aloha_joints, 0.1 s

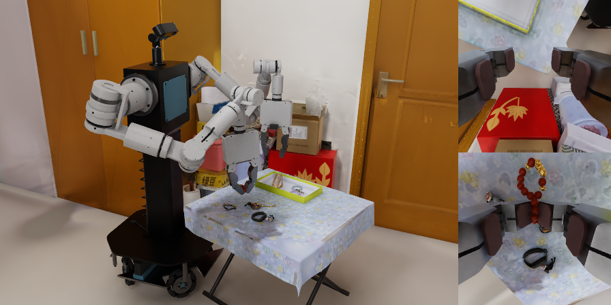R joints 159 -107 41 66 -135 116 -69, 421 -41 59, 6 6 -100, 76 64 8, 15. L joints -137 -79 129 -113 -54 135 23, 457 340 111, 0 0 -100, -100 2 0, 71. Camera 946 -1676 873, -32 88 -34, 94 34 0
[-2.392, -1.371, 2.260, -1.980, -0.944, 2.358, 0.395, 0.70, 2.778, -1.873, 0.717, 1.156, -2.349, 2.020, -1.200, 0.15]

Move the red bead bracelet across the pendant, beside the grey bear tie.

[-2.397, -1.375, 2.262, -1.974, -0.942, 2.354, 0.397, 0.69, 2.788, -1.862, 0.751, 1.128, -2.375, 2.011, -1.103, 0.14]
